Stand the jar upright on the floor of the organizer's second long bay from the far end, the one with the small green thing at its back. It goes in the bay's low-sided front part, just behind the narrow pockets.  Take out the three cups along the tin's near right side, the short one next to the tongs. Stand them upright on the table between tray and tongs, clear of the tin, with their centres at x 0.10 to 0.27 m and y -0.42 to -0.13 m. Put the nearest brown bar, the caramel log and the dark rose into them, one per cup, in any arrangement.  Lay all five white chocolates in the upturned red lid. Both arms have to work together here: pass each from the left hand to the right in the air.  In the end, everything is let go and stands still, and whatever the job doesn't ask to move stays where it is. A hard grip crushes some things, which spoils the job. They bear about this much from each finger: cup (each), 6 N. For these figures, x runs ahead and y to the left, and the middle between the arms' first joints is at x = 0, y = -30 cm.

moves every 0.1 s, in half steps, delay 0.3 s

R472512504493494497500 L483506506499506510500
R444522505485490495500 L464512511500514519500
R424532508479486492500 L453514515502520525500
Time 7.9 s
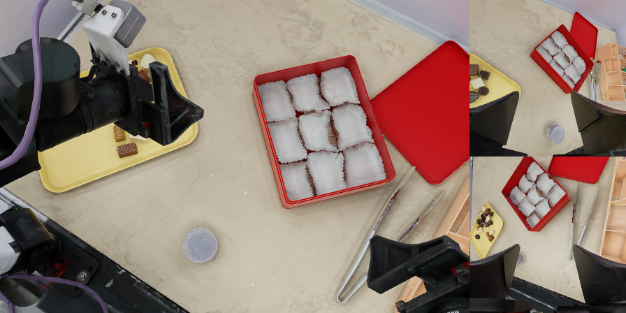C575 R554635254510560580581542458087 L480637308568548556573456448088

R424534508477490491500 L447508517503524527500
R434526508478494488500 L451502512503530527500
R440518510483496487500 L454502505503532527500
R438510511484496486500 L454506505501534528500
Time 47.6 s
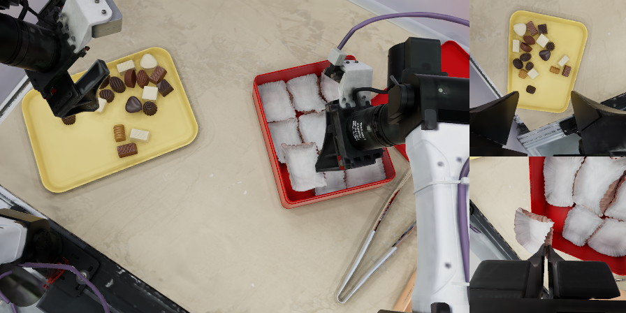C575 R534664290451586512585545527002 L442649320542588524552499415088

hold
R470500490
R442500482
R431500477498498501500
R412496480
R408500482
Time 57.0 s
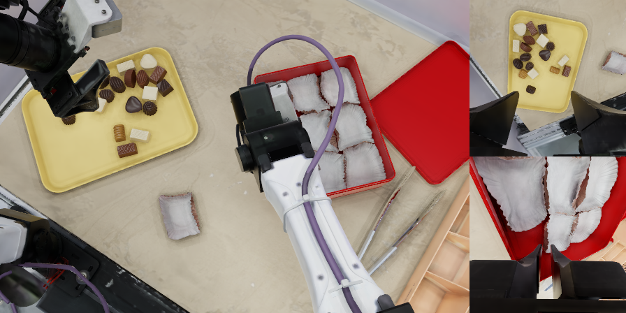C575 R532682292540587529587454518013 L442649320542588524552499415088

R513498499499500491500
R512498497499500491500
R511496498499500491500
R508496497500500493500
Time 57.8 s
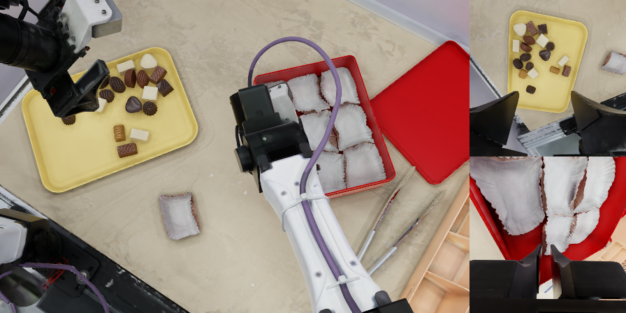C575 R533682293543585530585451517013 L442649320542588524552499415088

hold
R502506499
R504510500
R507514500
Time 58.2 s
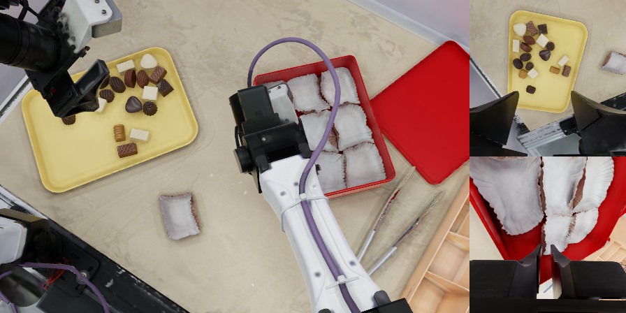C575 R533682292544585529585450517013 L442649320542588524552499415088

R509514504
R510512508
R508510509
R506508510
R507512507
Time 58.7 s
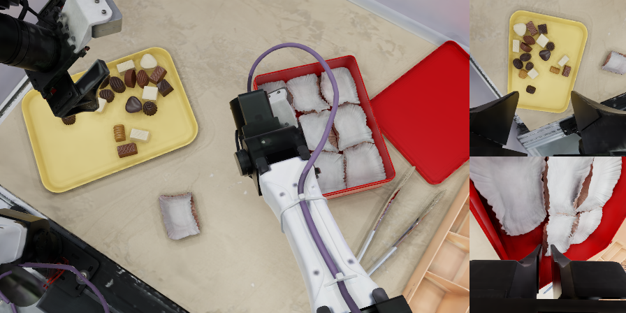C575 R534684291545585528584449519013 L442649320542588524552499415088

R507514507503504505500
R509516506502504506500
R506512506502504506500
R506510506502504506500
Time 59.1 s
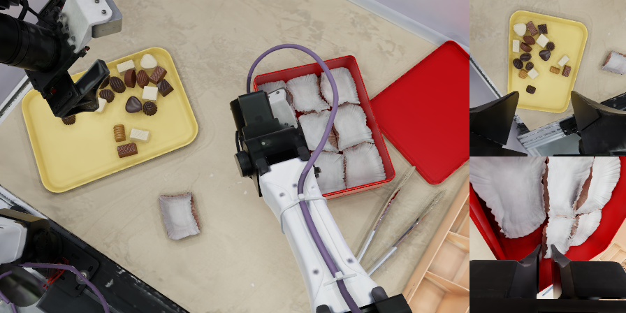C575 R534685292545584529583448520013 L442649320542588524552499415088

R505508504502504506500
R503508505502502506500
R503506505500502504500
R505506504500504504500
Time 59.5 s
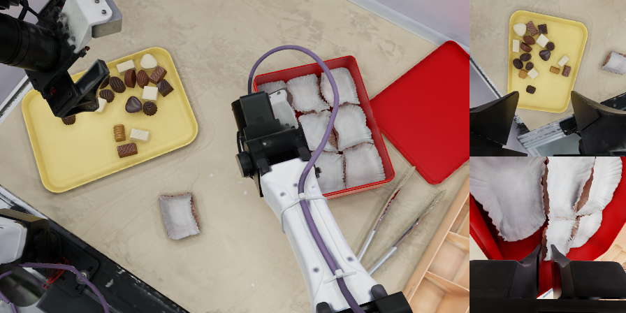C575 R535686292545584530583448519013 L442649320542588524552499415088

R502506503500502504500
R499502503
R498500504
R495498503
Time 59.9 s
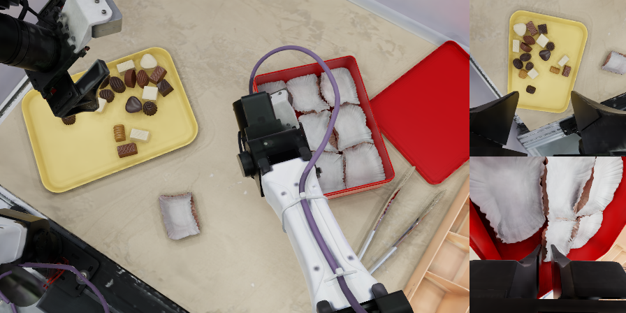C575 R535687292545584529583448519013 L442649320542588524552499415088

R497498502
R498496501
R498496501
R498496501
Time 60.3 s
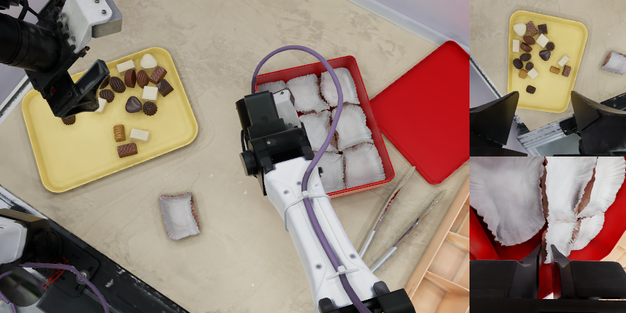C575 R535687292544585529584450519013 L442649320542588524552499415088

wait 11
R501496502501502502493
R501496502501502502493
hold
hold
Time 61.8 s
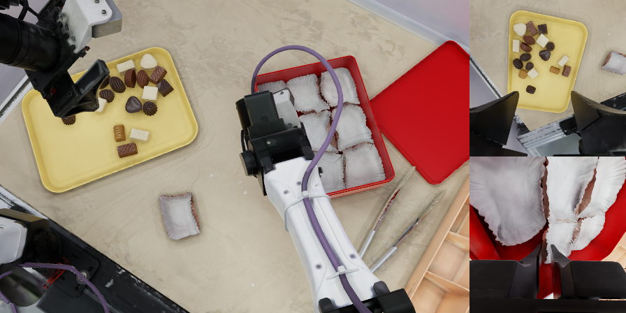C575 R535687292544585529585450519011 L442649320542588524552499415088

hold
hold
R496494498
R491490494
R489478493
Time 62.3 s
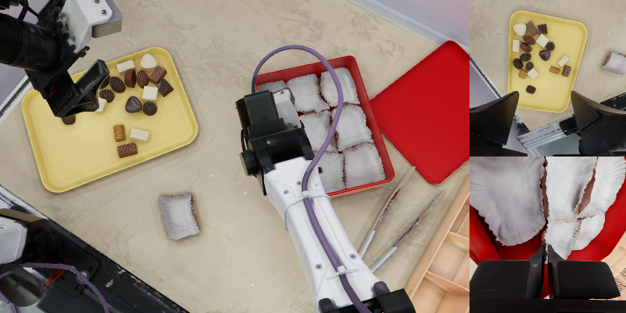C575 R535687293544585529585450518002 L442649320542588524552499415088

R484466493
R485452495
R482444495
R483430492
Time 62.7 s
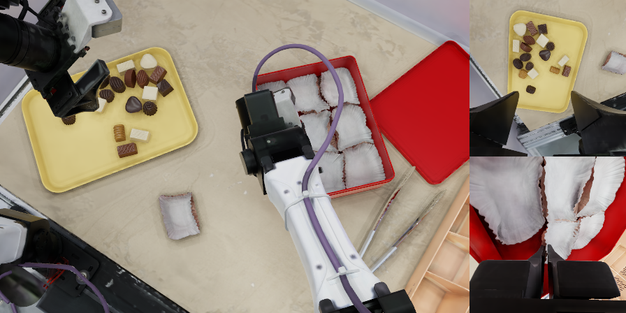C575 R535686293544585529585450517002 L442649320542588524552499415088

R485418491
R490408488
R497404483495498496500
R498434478492498495500
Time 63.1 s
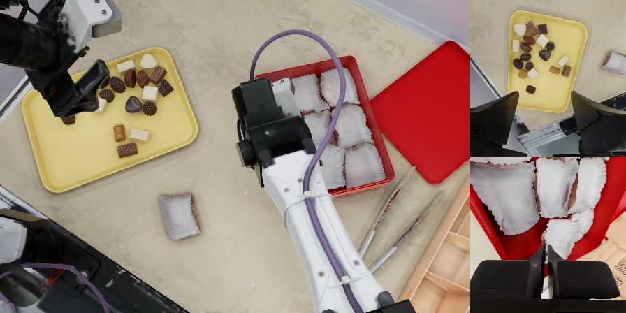C575 R533678294543585530586451516002 L442649320542588524552499415088

R499466477490498495500
R500496474489498493500
R499504479490496495500
R497506488495496496500
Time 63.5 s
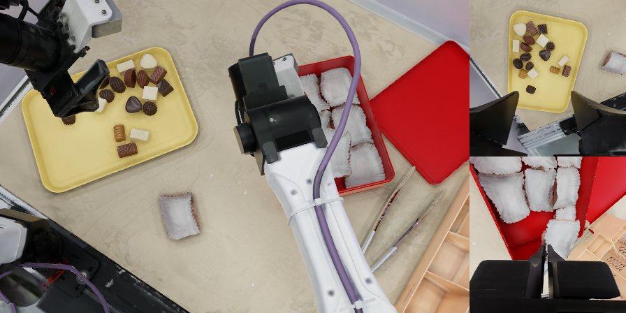C575 R532664295542585532586451514002 L442649320542588524552499415088

R496506490495498496500
R496506490495498496500
R498504494
R502504496
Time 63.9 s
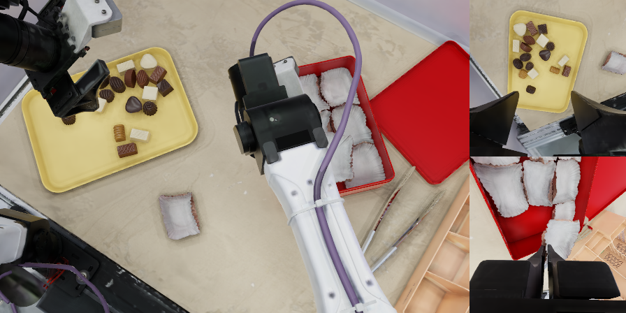C575 R533664294543585530586451516002 L442649320542588524552499415088

R503502498
R506504498
R504502500
R504502500
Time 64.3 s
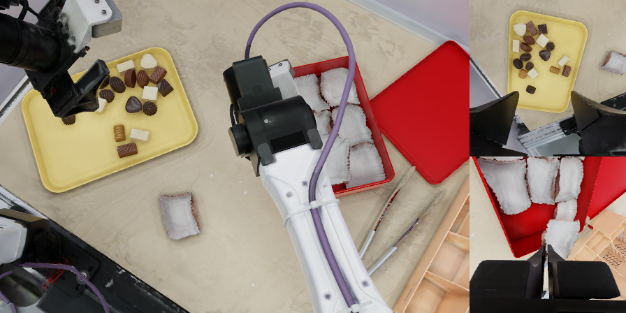C575 R532664293543585529585451517002 L442649320542588524552499415088

R503502501
hold
hold
hold
hold
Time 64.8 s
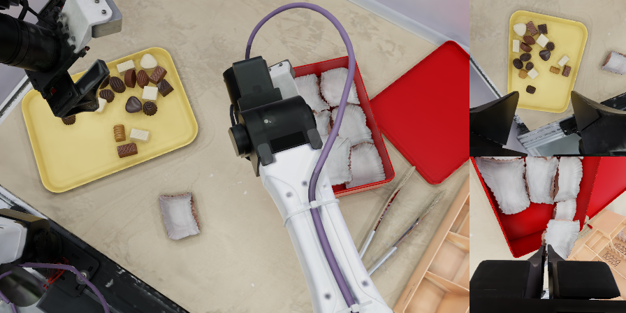C575 R532664293544585529585450517002 L442649320542588524552499415088

hold
hold
hold
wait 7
R476498484501494502500
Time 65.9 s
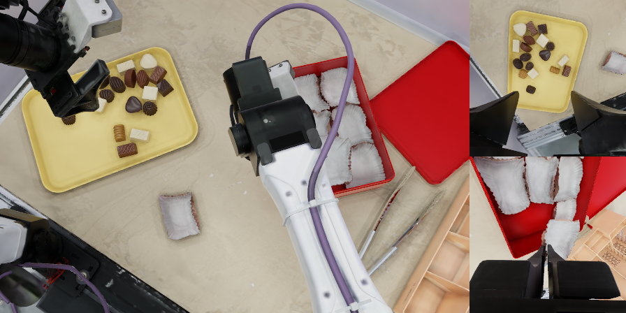C575 R532664292544585529585450517002 L442649320542588524552499415088

R451498467500490500500
R440496462501488502500
R424476463509484504500
R421458465516486507500
R435454472519490507500
R431458470517490508500
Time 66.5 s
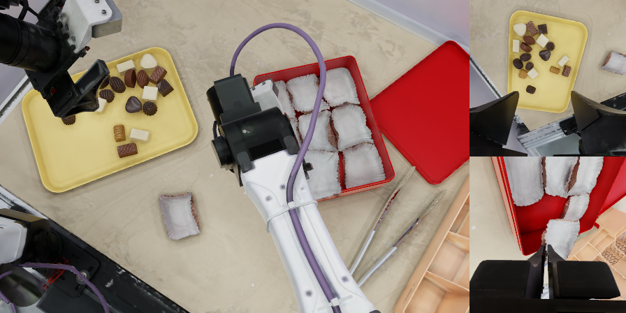C575 R527670287545586525582449526002 L442649320542588524552499415088

R429466467514488508500
R439472467510490505500
R433470464511488507500
R431468461513488506500
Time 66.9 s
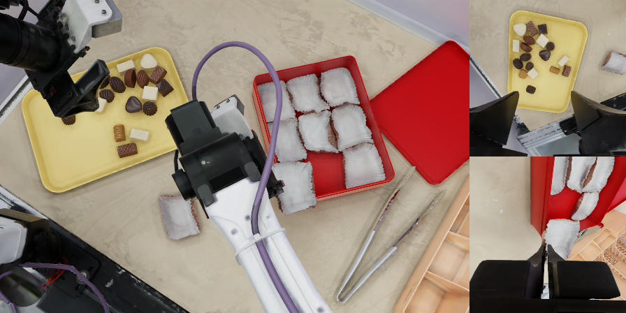C575 R516667281542586530581450531002 L442649320542588524552499415088

R440468462511490507500
R435470461511490507500
R431472458511490507500
R447476465509492506500
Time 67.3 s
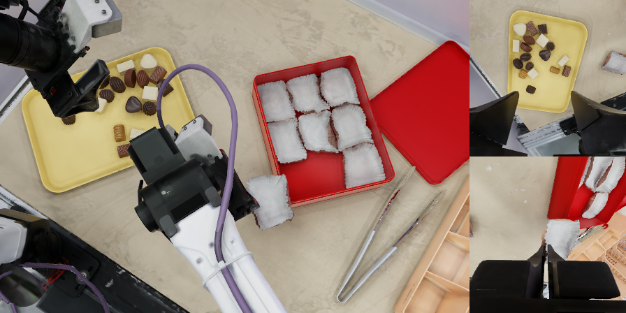C575 R506668275540586533578450537002 L442649320542588524552499415088

R455490467508494505500
R465502470508496505500
R477524479508498505500
R482538490509498506500
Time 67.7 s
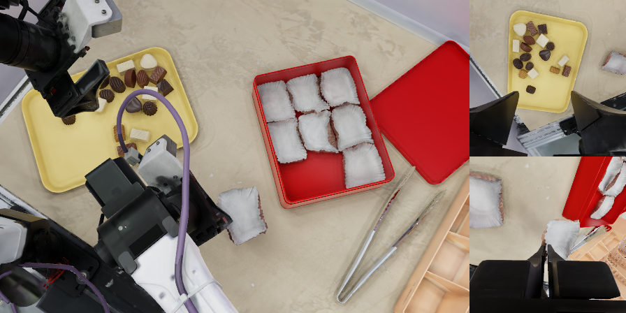C575 R495668269536585538576450542002 L442649320542588524552499415088

R484544501510500508500
R485540510512500511500
R485532514512502511500
R486530511511500510500
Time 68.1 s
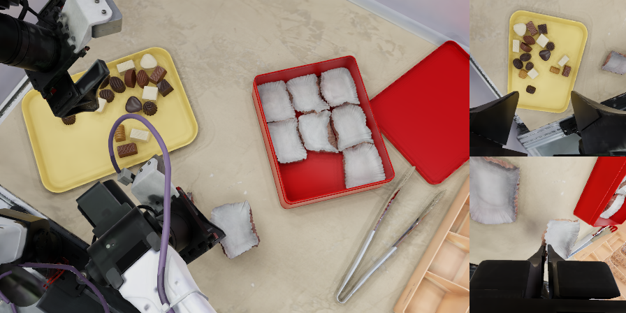C575 R493675264537585536573449545002 L442649320542588524552499415088

R486524511510500508500
R488524510509500506500
R489514509506500506500
R491514508506500506500
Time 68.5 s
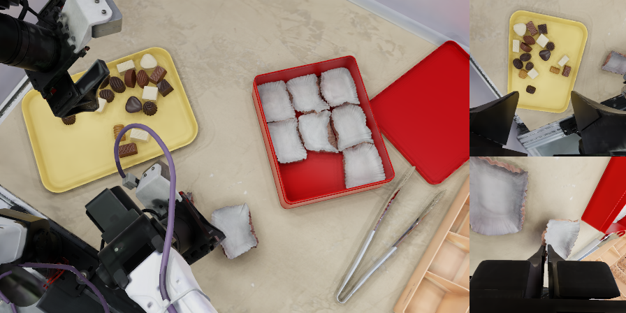C575 R493681264536585538574449544002 L442649320542588524552499415088

R493518504
R495522503
R495524503
R495522503
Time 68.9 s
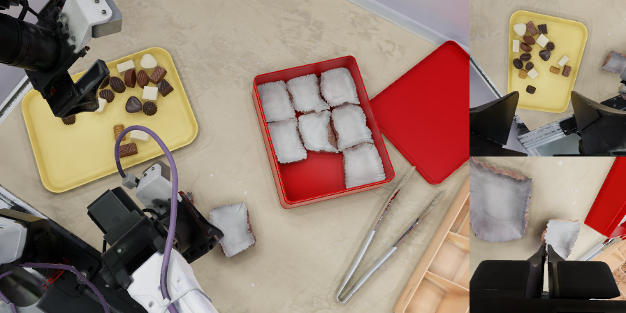C575 R492683265534585540575450542002 L442649320542588524552499415088

R495518503
R497512502
R495508503
R497506502
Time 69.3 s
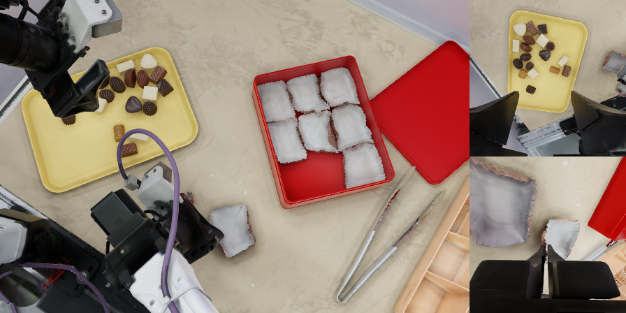C575 R492686265534585540575450542002 L442649320542588524552499415088

R497506502
R497506502
R496504500
hold
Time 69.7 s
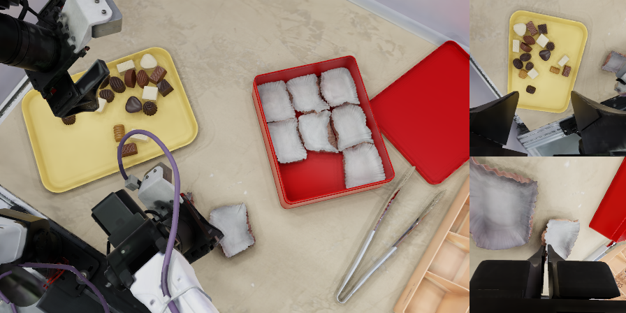C575 R492686265534585540576450542002 L442649320542588524552499415088

hold
hold
hold
hold
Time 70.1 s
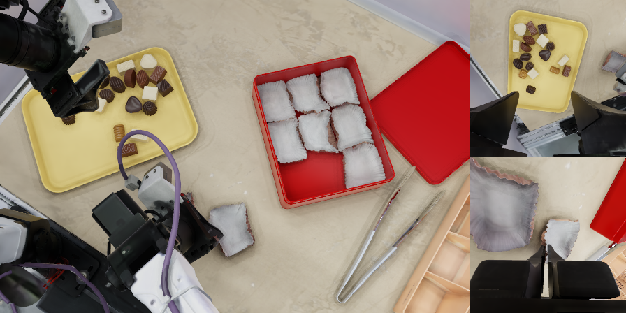C575 R491687265533585541576450542002 L442649320542588524552499415088

R499500498499500498511
R499500498499500498511
R502500499499500498508
hold
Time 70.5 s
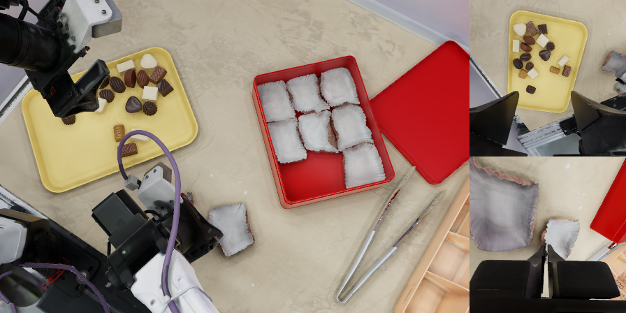C575 R491687265533585541576450542003 L442649320542588524552499415088

R501494502
R501494502
R492478495
R483460492
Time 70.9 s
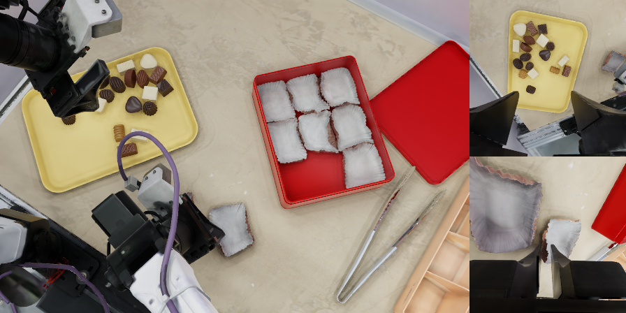C575 R491688265534585541576450542013 L442649320542588524552499415087

R477436491
R476420492
R493402493
R510388496501504497500
R541400509501508497506
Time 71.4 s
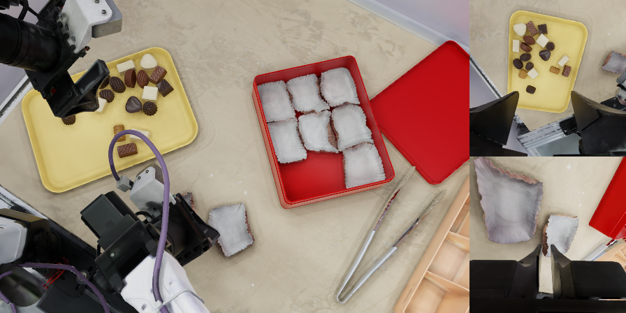C575 R488683265533585541576450542013 L442649320542588524552499415087

R567414519502512496506
R569438516501510494505
R582450529504512495500
R583456538506512498500
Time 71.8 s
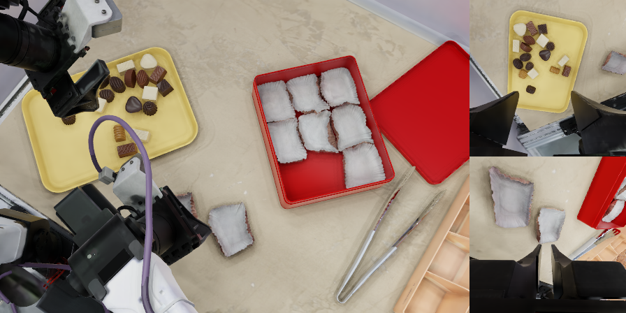C575 R487671265533585541576450541016 L442649320542588524552499415087

R589460543509512499500
R573466534509508499500
R575472536509508499500
R571474538509506499500
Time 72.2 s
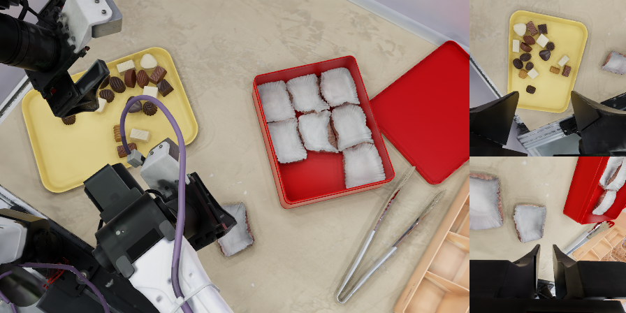C575 R498668269539584537578448536019 L442649320542588524552499415087

R579476547511508498500
R568474540510508501500
R574472543512508500500
R573472541512508500500
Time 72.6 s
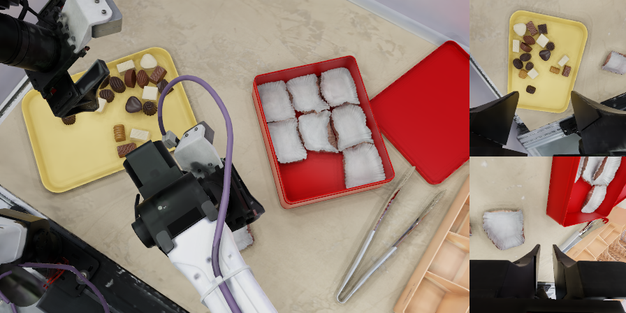C575 R509667274543583535579446530019 L442649320542588524552499415087

R584474547511510498500
R569474539511508498500
R573474541511508498500
R571474545512506497500
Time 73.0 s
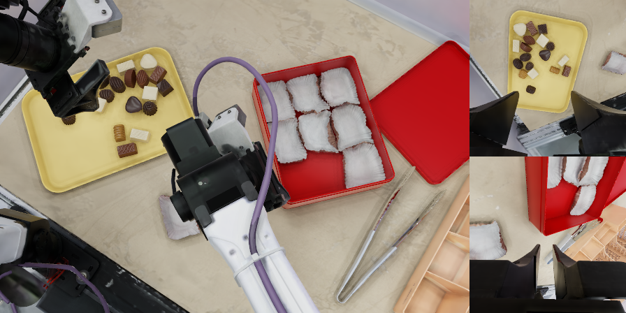C575 R519667279546582534580445524019 L442649320542588524552499415087

R580476551512508497500
R565476547512506497500
R571478552512508497500
R572484554511508498500
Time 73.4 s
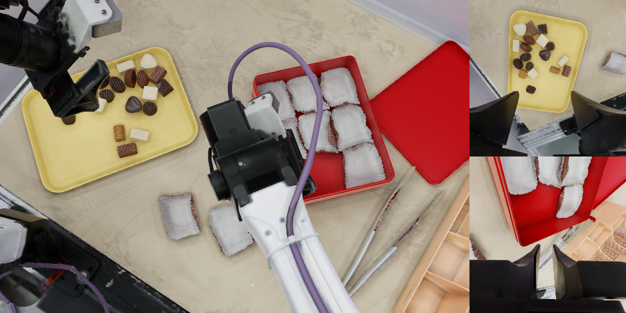C575 R530667283549581532580444519019 L442649320542588524552499415087

R581490558510510496500
R568494547508508497500
R558508539507506496500
R543522534507504496500
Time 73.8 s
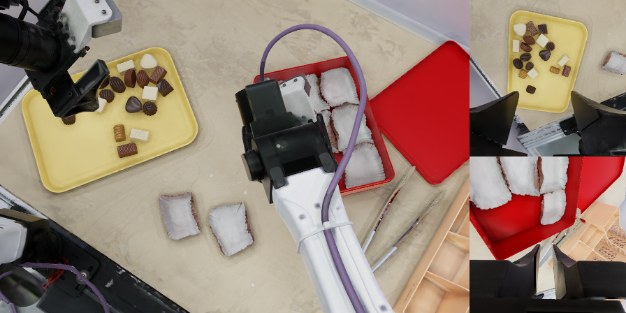C575 R540664289552579532581442512019 L442649320542588524552499415087

R525540529508502497500
R514554522506500498500
R510548512
R509544511
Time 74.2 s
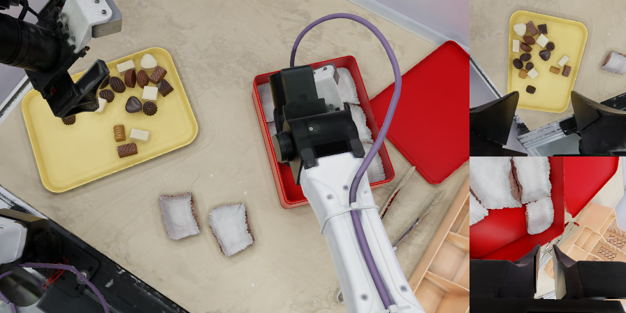C575 R549667293555578530581441506019 L442649320542588524552499415087

R506538513
R505536511
R505534511
R504530510
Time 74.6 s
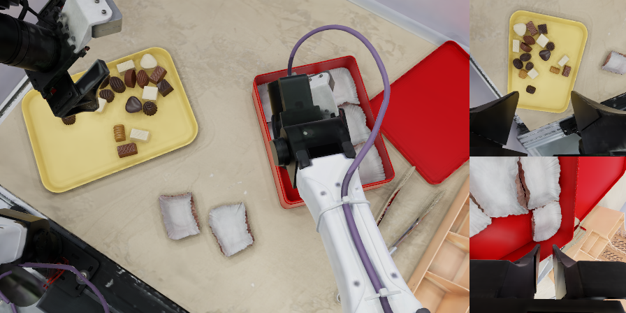C575 R549674293555578530580441506019 L442649320542588524552499415087

R504526510
R503524508
R503524508
R504526507
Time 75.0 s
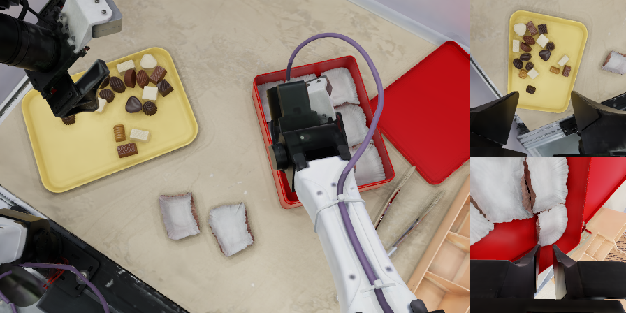C575 R549678293555578530580441506019 L442649320542588524552499415087

R504522507
R504516507
R504510507
R504506507
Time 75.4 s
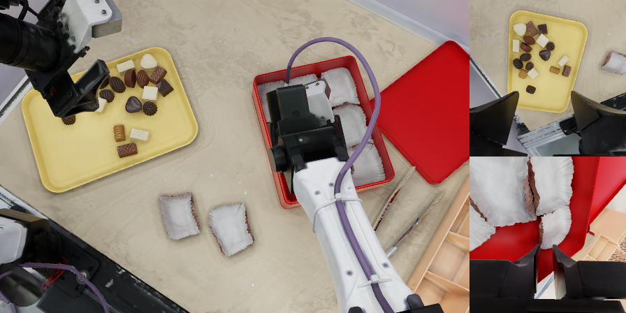C575 R549681293555578530580441506019 L442649320542588524552499415087

R506506506
R505504504
R504504502
hold
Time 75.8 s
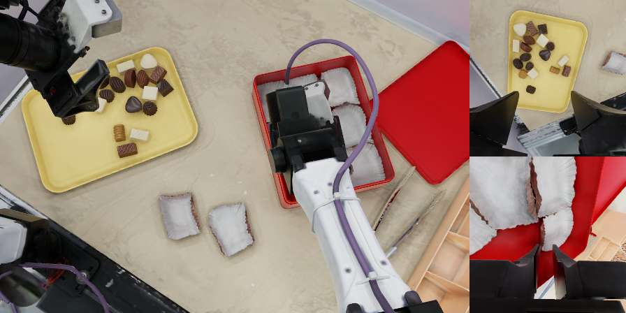C575 R549682294555578531580441505019 L442649320542588524552499415087

hold
hold
hold
R504506500
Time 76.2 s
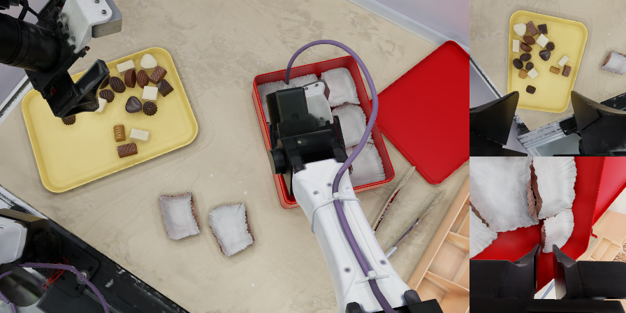C575 R549682294555577532580441505019 L442649320542588524552499415087

R507510500
R507510500
R508512502
R511512503
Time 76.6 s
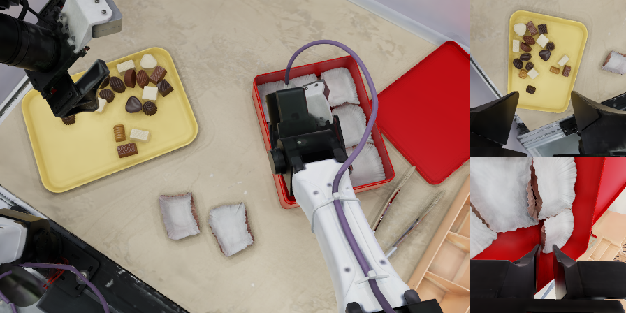C575 R549683294555577532580440505019 L442649320542588524552499415087

R512512504
R513512501
R513510501
R513510501
